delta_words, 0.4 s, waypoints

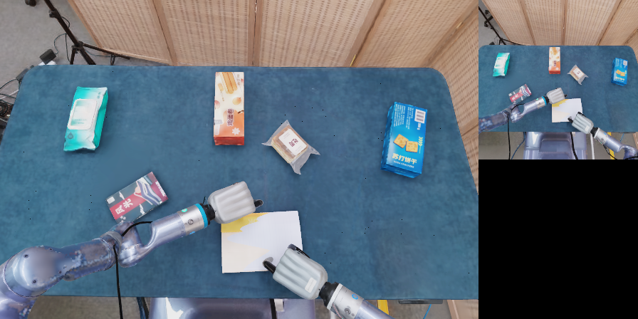R 117 820 44, -20 98 6, -93 -21 31, 58, tips -30 83 127, -46 133 146, -40 75 88, -58 70 83, -71 71 70. L 6 823 194, 18 98 7, 93 -19 30, 59, tips 4 85 129, 19 138 148, 25 77 92, 37 78 76, 51 81 62. Camera 843, 0 93 37, 100 0 0

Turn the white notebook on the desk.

R right 19 down 2 away 35 tipright 1 close 1t500500500i500500500 L left 20 down 1 near 23 tipnear 1 close 3t500500500i500500500
